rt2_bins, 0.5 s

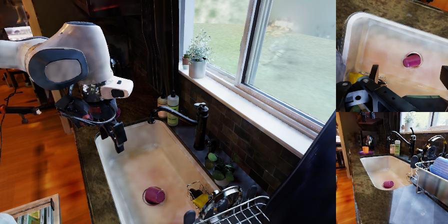R 338 71 295, 4 -6 -100, -30 95 -7, 89. Camera 286 -447 726, 35 77 -54, 91 -41 0

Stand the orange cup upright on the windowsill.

0 129 174 125 137 121 150 0
